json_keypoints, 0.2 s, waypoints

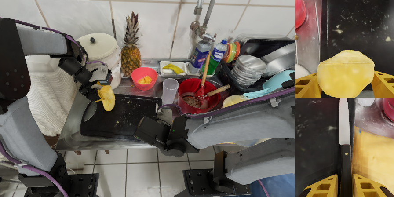R 183 -76 29, 64 -1 -77, -3 -100 -1, 16. L 336 156 99, -1 -57 -82, -99 14 -9, 59. Camera -80 7 532, 66 -6 -75, -5 -100 4
{"right": {"points": [105.9, -74.9, 120.6, 183.5, -58.5, 28.8, 182.3, -94.1, 28.3]}, "left": {"points": [337.2, 223.9, 197.8, 297.2, 161.4, 95.6, 374.7, 150.1, 102.4]}}

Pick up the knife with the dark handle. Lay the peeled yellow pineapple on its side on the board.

{"right": {"points": [105.9, -75.4, 127.7, 182.9, -66.7, 35.5, 182.4, -86.7, 35.3]}, "left": {"points": [330.8, 224.4, 195.7, 287.2, 161.8, 96.1, 359.6, 151.3, 97.9]}}
